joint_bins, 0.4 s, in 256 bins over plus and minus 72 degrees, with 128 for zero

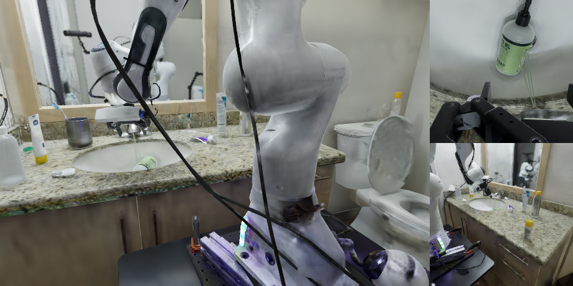R joints 17 23 6 -119 -53 152 86, 609 221 57, 41 -19 -89, 34 94 -4, 88. Camera -332 271 306, 88 -36 -30, -38 -93 0

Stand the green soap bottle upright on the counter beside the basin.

137 144 118 136 112 130 155 255
